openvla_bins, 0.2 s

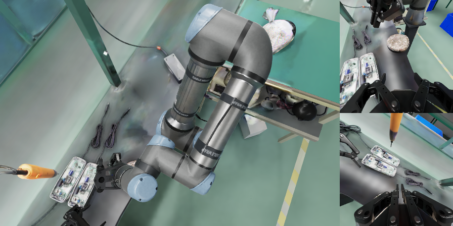R -230 208 907, -52 1 86, 1 -100 1, 11. L -282 392 911, 39 -13 91, 73 64 -22, 87. Camera 1073, 0 -33 -95

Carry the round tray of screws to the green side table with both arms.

141 124 119 138 118 132 134 128 128 128 128 128 128 254
